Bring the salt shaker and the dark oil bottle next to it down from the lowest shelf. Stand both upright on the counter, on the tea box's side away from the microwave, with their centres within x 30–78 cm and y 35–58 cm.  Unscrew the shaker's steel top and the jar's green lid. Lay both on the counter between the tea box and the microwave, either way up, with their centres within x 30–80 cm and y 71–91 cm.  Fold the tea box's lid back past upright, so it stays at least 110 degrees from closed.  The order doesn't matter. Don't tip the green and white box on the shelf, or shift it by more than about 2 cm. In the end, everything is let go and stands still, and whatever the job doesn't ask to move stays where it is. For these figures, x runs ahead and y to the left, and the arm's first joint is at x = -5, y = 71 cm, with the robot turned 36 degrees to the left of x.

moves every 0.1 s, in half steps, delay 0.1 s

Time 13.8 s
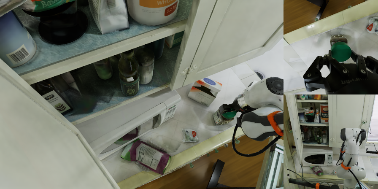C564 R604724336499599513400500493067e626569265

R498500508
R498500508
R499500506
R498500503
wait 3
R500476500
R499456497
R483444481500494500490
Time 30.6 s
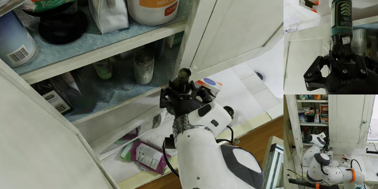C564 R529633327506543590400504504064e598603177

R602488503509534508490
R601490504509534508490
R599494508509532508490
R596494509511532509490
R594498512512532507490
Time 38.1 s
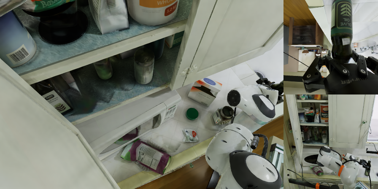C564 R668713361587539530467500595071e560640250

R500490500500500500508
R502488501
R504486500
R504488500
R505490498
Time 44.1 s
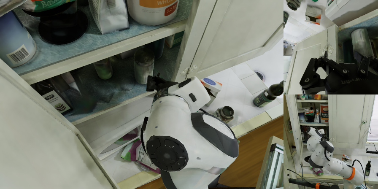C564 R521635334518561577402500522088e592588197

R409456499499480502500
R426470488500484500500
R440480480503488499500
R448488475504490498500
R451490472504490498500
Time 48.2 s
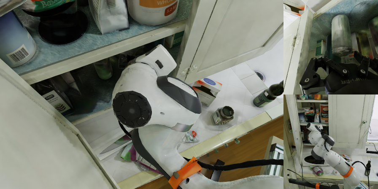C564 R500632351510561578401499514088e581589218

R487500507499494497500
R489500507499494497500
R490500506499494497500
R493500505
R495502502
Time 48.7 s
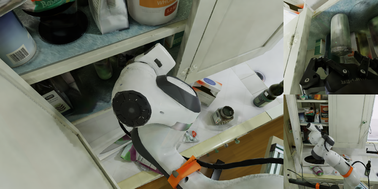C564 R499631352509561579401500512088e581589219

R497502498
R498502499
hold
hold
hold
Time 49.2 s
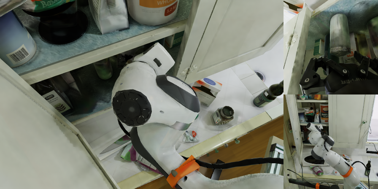C564 R499632352509561578401500511088e580590219

hold
R500500500500500500460
R501500498500500500460
R501500498500500500460
R501500498500500500460
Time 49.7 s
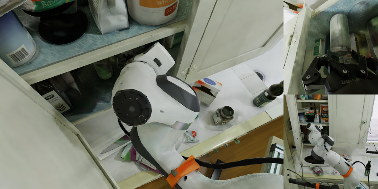C564 R499632352509561578401500511075e580590219

R501500498500500500460
R501500498500500500460
R501500498500500500460
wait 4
R504484493
R507470488
R519464462
R534458441
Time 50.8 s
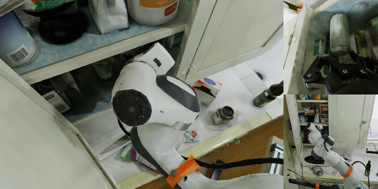C564 R499631352508561579401500510067e581589218

R548462419
R557470408
R563480405
R571490411499504502490
R579496418499506502490
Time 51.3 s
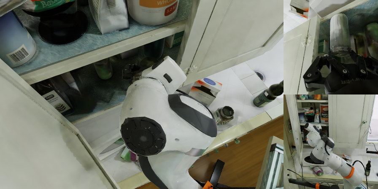C564 R504627338508561579400501510067e588587206

R585510431499512502490
R591518441501514503490
R593528461503518502490
R597532475505522503490
R598532489506526501490
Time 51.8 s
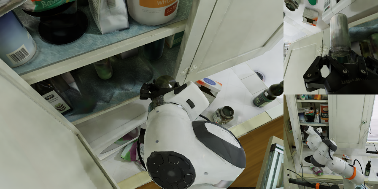C564 R517633325512564576401501514067e598584195

R599532499509528500490
R597530504511528501490
R597528507511528501490
R597526507511528501490
R596526506511528501490
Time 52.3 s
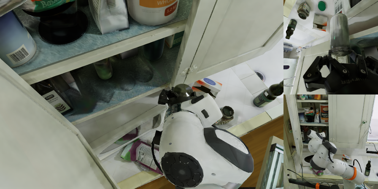C564 R532644324523564573404502528067e600586191

R596524509510528503490
R595522510510530503490
R596522513510530503490
R595522515508530502490
R598520518508530502490
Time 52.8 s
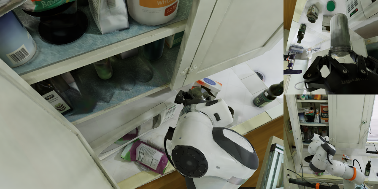C564 R549654326534563570409503542067e600588188

R597520523508532502490
R597518527508532502490
R598516530508532502490
R595518531508532502490
R594516533510532503490
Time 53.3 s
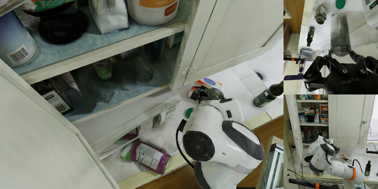C564 R566661329545563563417503556067e597590189

R593516534511532501490
R594514537511532501490
R593514539509530500490
R592514541509530500490
R591514542509530500490
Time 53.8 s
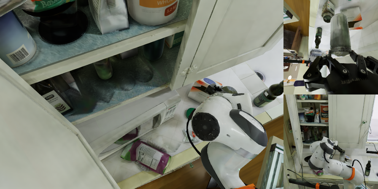C564 R583667334555563554428504569067e592591194

R590516544511530501490
R590518544511530501490
R589518541511528501490
R588522539508528502490
R588526539508528502490
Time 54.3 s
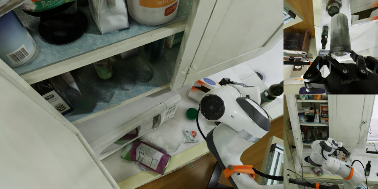C564 R599673340564562545441503580067e585592202

R587528538508528502490
R585536537508526502490
R582540533508526502490
R581544532508526502490
R575552526506524501490
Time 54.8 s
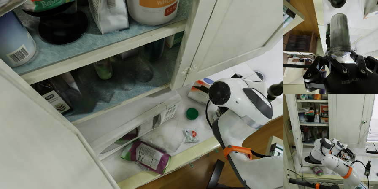C564 R615681346570562535453503588067e579593213

R571558524506520501490
R567560524506520501490
R560566520508516502490
R555570517508514502490
R546574512509512500490
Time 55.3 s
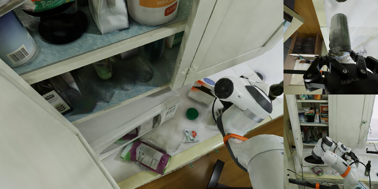C564 R628694349573562528462503593067e574596226

R540578507508510498490
R532576504508506498490
R527568506508504498490
R521546507508504498490
R518536508508506498490
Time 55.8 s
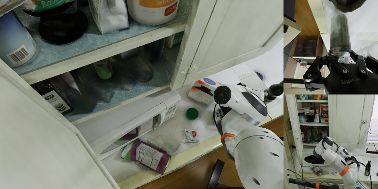C564 R632709349573563526465503593067e570601236

R513528510508506498490
R509526512507506499490
R509520512507504499490
R509516512507504499490
R510512510507504499490
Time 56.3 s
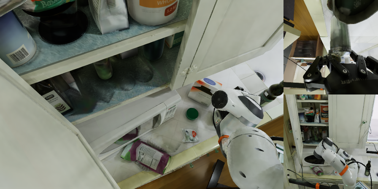C564 R633718348574562526465503593067e567606239

R510512510507506499490
R510508510507506499490
R510506510507506499490
R510506510507506499490
R510502510505504498490
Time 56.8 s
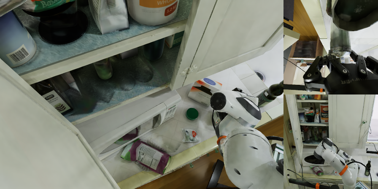C564 R633721348574562526465502593067e567608241

R508500509505504498490
R509500508505504498490
R509500508504506500490
R508500507506506501490
R508500507506506501490
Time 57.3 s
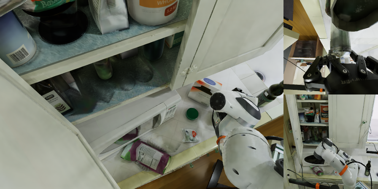C564 R633721349574562526465502594067e566609241

R508500507504504500490
R504500505
R503498502
hold
hold
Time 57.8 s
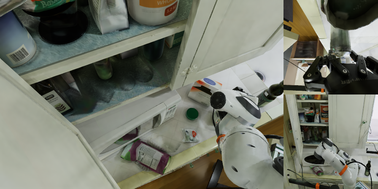C564 R634721350574562526467500594067e566610242

hold
hold
R501498498500500500521
R501498498500500500521
R501498498500500500521
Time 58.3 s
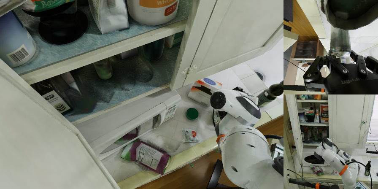C564 R634721350574561526467500594067e566610242

R501498498500500500514
R501498498500500500505
hold
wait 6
R499492497496500511500
R498486496492500523500
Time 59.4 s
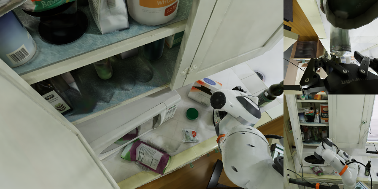C564 R634721350574561526467500594088e567609242

R496480495486502538500
R491478488478504552500
R487486486475512560500
R482496483474520566500
R478504483478524568500
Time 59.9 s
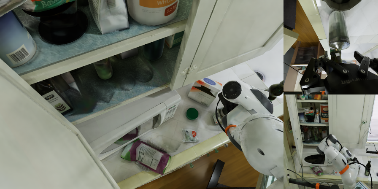C564 R636717351565573522470498596088e575597248

R473506482479524569500
R467508481481522570500
R461510483481520570500
R459508484483518571500
R459504488486516570500
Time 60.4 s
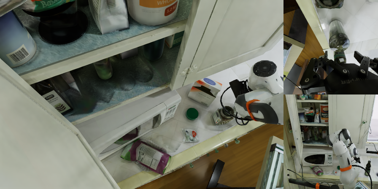C564 R637718350539592508486498599088e597580261

R460504493489512568500
R463504497493510561500
R466502499495504545500
R468504500497500530500
R469508498496498519500
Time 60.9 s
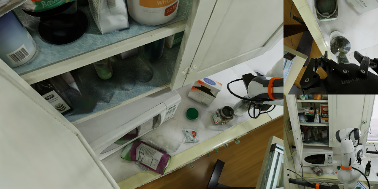C564 R636720349509600502496499600088e615573267

R469514498497496514500
R475518500497496510500
R483516502498498508500
R489514503497498505500
R493510505
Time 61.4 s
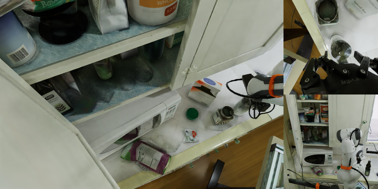C564 R633722348504600501496499600088e617573268

R493510505
R492510507
R492510507
R494508506
R498506503
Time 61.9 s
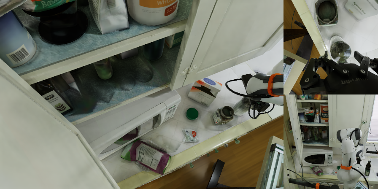C564 R632723349503600501495499600088e616573269

hold
hold
hold
hold
hold
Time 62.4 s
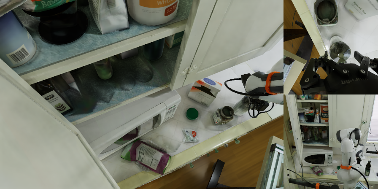C564 R632724349502600500495500600088e615574270

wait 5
R499498497501500503460
R499498497501500503460
R499498497501500503460
R498498496500500500460
R497498498500500500460
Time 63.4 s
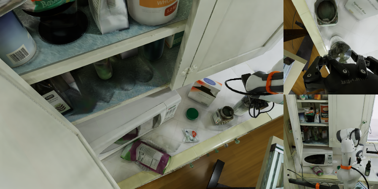C564 R632723349502600500495500600068e615574270

R498498499502500501460
R498498499502500501460
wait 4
R498500499502496501490
R498504499500492500490
R498504499500486500490
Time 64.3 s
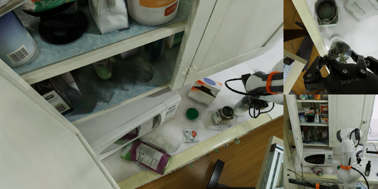C564 R632724349502600500494500600068e616574270

R500504500500480500490
R500504500500468500490
R499502502501458498490
R499502502501450498490
R499502502499446497490
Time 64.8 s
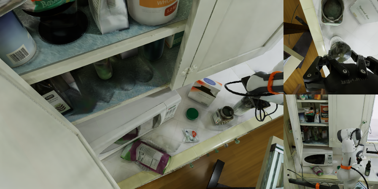C564 R632724349500600501478499598068e617574270

R502502501499444497490
R503502499499442497490
R504502500499442497490
R505504498498440495490
R507504499498440495490
